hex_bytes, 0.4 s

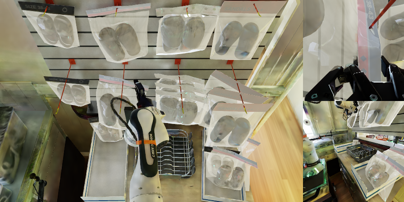R -72 845 721, -35 0 94, -1 -100 0, 40. Camera 1504, 0 80 59, 100 0 0

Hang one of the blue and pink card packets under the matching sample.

8037F980180C7FF8283CF
